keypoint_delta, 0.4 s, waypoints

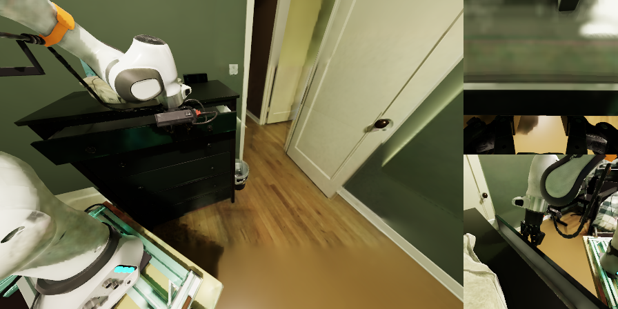R -237 310 528, -11 95 29, 93 0 36, 51. Camera 610, 0 64 77, 100 1 0

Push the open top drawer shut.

R488514556492485539484484535
